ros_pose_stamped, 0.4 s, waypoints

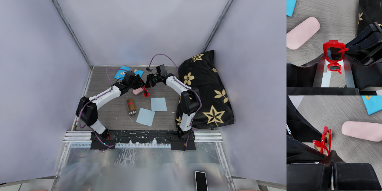R 368 -21 165, 17 83 -53, 70 -48 -53, 0. L 366 5 190, 67 -48 -56, -5 -79 61, 45. Camera -179 -15 954, 50 1 -87, 0 -100 -1
right_pose: {position: {x: 0.3680, y: -0.0210, z: 0.1649}, orientation: {x: -0.821, y: -0.300, z: -0.255, w: 0.414}}
right_gripper: {position: 0.0000}
left_pose: {position: {x: 0.3660, y: 0.0054, z: 0.1905}, orientation: {x: 0.879, y: 0.095, z: 0.349, w: 0.309}}
left_gripper: {position: 0.0450}

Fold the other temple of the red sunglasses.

right_pose: {position: {x: 0.3622, y: -0.0914, z: 0.1868}, orientation: {x: -0.818, y: -0.293, z: -0.259, w: 0.422}}
left_pose: {position: {x: 0.3662, y: 0.0053, z: 0.1909}, orientation: {x: 0.879, y: 0.095, z: 0.350, w: 0.310}}
left_gripper: {position: 0.0297}
